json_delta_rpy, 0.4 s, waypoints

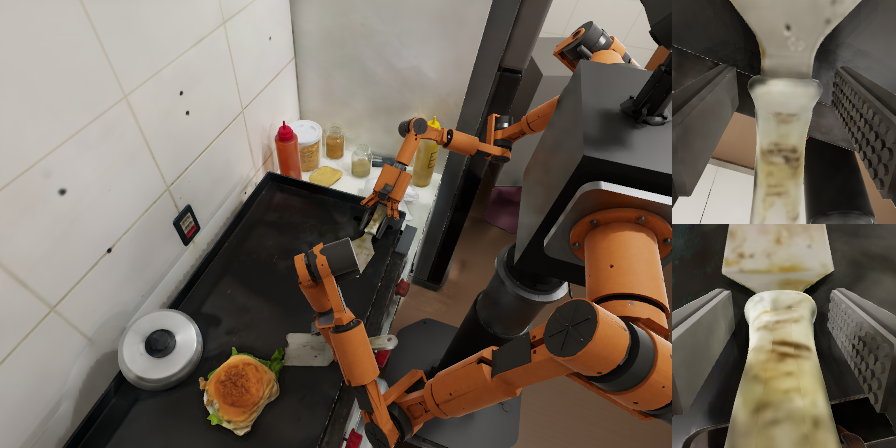R 409 -57 198, 15 78 -61, 98 -19 0, 49. L 354 289 206, -24 -8 -97, 38 -92 -2, 48. Camera 253 632 1072, 23 -60 -77, -94 -35 0

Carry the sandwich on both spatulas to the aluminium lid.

{"right": {"position": {"x": -1.5, "y": -11.5, "z": 17.7}, "rotation": {"roll": 0.1, "pitch": -0.1, "yaw": -0.1}, "grip": 0.74}, "left": {"position": {"x": -2.2, "y": 0.6, "z": 15.6}, "grip": 0.70}}
